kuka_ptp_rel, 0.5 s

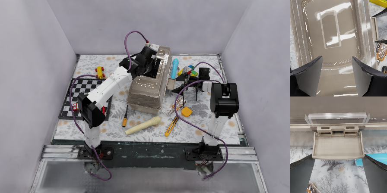R joints -2 113 62 7 -74 -42, 416 -165 86, 24 95 -20, 97 -25 -1, 89. L joints -43 110 116 -51 -16 -15, 387 -3 253, 69 -26 -68, -36 -93 -1, 57. Camera -190 -3 947, 52 3 -86, 1 -100 -2

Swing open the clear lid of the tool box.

R: GRIP(77.4)
L: PTP_REL {A1 0.61, A2 6.81, A3 8.58, A4 -1.98, A5 -1.92, A6 -1.83}
L: GRIP(58.4)
